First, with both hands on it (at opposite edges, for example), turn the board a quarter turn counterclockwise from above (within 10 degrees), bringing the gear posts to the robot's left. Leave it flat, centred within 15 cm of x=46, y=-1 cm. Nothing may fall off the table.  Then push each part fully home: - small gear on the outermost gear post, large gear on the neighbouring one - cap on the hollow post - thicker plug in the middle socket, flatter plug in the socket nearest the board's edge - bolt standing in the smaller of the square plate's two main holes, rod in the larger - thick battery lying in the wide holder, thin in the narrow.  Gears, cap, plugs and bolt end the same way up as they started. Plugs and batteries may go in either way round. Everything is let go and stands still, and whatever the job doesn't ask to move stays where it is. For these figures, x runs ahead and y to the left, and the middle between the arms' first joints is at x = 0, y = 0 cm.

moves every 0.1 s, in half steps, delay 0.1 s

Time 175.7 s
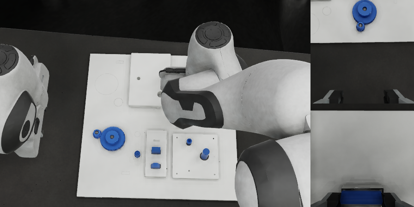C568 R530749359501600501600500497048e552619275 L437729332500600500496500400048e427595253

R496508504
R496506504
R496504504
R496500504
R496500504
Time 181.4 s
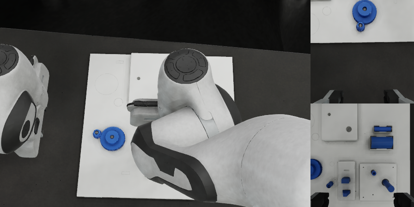C568 R514721326500600500600500497078e549594245 L437729332500600500496500400048e427595253

hold
hold
hold
hold
hold
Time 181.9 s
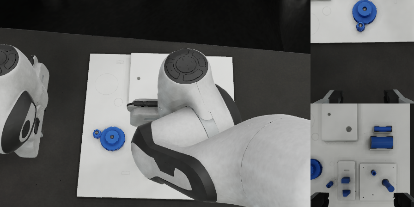C568 R514721326500600500600500497078e549594245 L437729332500600500496500400048e427595253

hold
hold
hold
hold
hold
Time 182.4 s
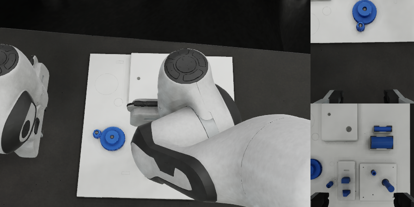C568 R514721326500600500600500497078e549594245 L437729332500600500496500400048e427595253

done
